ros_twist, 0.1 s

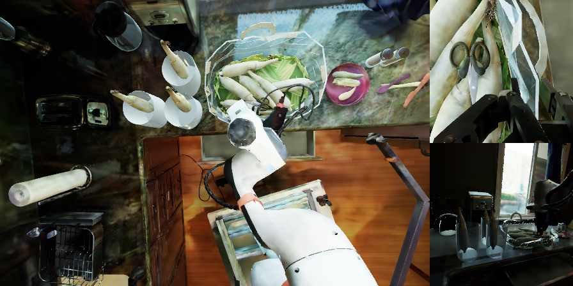R 491 -67 319, 4 -26 -97, -88 45 -16, 28. Camera 490 51 1066, -4 9 -100, -31 -95 -7

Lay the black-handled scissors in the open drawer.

twist: {linear: {x: 0.112, y: -0.034, z: 0.039}, angular: {x: 0.36, y: 0.04, z: 0.01}}
gripper: {position: 0.028}
